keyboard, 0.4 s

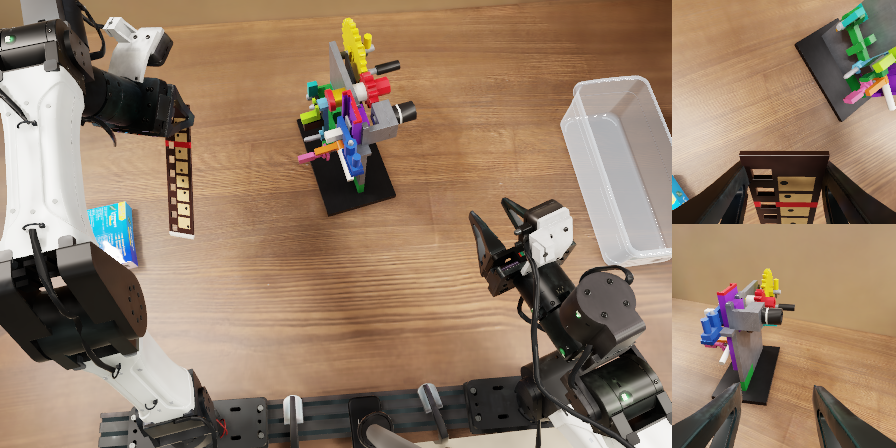R 195 651 273, -41 14 90, 91 1 42, 45. L -226 648 417, 40 86 32, 91 -31 -28, 43. Camera 891, -1 93 37, 100 1 0

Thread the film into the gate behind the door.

L> d52 r44 w4 i11 e9 l5 x43
